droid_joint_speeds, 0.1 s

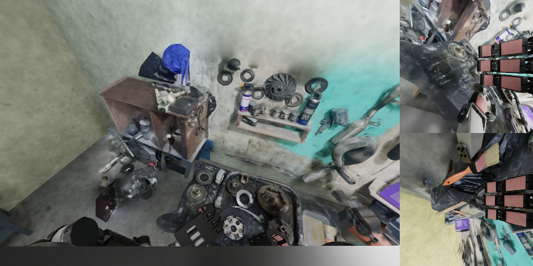R joints 63 -89 -118 -69 41 -48 -91, 217 -302 74, 40 16 -90, 71 -68 19, 50, tips -27 91 162, -29 140 167, -35 165 146, -31 183 119. L joints 50 98 62 -45 77 87 -134, 337 -51 95, -7 -84 -54, -94 24 -25, 28, tips -21 -99 156, -31 -130 148, -41 -145 121, -39 -162 93. Torso joints 25. Base. Camera 108 -2 927, 71 0 -71, 0 -100 0

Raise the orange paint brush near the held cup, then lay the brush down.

[0.03, 0.00, -0.01, 0.05, -0.01, -0.02, 0.01, 0.58, 0.000, 0.000, 0.000, 0.000, 0.000, 0.000, 0.000, 0.000, 0.000, 0.000, 0.000, 0.000, 0.03, -0.04, -0.08, 0.05, 0.08, 0.01, -0.08, 0.78, 0.000, 0.000, 0.000, 0.000, 0.000, 0.000, 0.000, 0.000, 0.000, 0.000, 0.000, 0.000, 0.000, 0.000, 0.000, 0.00]
